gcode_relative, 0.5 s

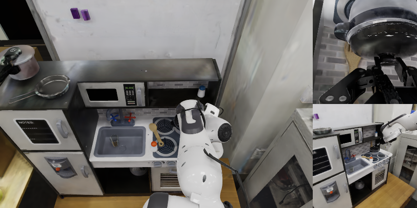R 828 -245 104, 76 20 -62, -26 97 0, 29. Camera 148 -32 940, 68 -6 -73, -10 -100 -1

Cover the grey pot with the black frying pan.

G91 G1 X1.0 Y-0.2 Z0.2 A0.0 B0.0 C0.0 S0.1
